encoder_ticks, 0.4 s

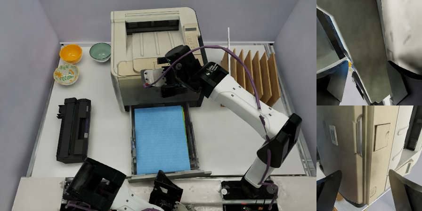R joints 46 98 102 -48 11 -63, 358 -16 275, 61 39 -69, 72 8 69, 80. L joints -116 107 56 -50 -56 -12, 25 33 52, 79 -27 -55, -52 19 -84, 66. Camera -167 46 958, 50 0 -87, 0 -100 0
2566,3160,3203,1507,2176,1331,80,730,3267,2686,1482,1410,1915,66

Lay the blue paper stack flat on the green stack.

2566,3161,3203,1507,2176,1332,82,712,3253,2703,1424,1404,1894,63
